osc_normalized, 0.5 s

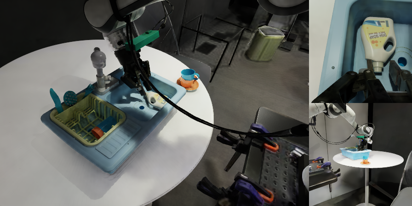R 593 -42 74, -59 4 -81, 5 100 1, 28. Camera 338 432 524, 30 -66 -69, -87 -49 9

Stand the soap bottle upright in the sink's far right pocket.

[-0.015, 0.002, -0.036, 0.004, 0.000, 0.005, 0.32]
